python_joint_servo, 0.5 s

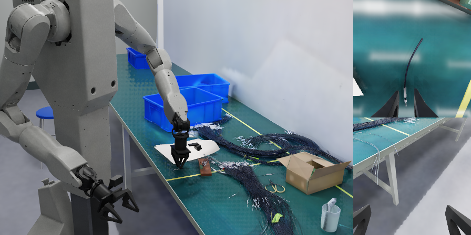R joints 27 -4 -2 99 -2 -4 0, 452 -263 116, 93 -3 -37, -1 -100 3, 89. L joints -1 56 -47 -99 135 -1 -58, 307 309 21, -2 -4 -100, 82 -58 0, 18. Torso joints -126. Base. Camera 1239 -1206 915, -50 80 -34, 85 53 0
right.servo_j([0.472, -0.062, -0.040, 1.730, -0.040, -0.064, 0.005])
right.gripper.move(0.089)
left.servo_j([-0.011, 0.973, -0.820, -1.722, 2.350, -0.019, -1.013])
left.gripper.move(0.018)
torso.move(-0.126)
base.move(0.000, 0.000, 0.000)

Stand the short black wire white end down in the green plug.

left.servo_j([-0.031, 0.948, -0.791, -1.694, 2.323, -0.007, -1.011])
base.move(0.000, 0.000, 0.001)
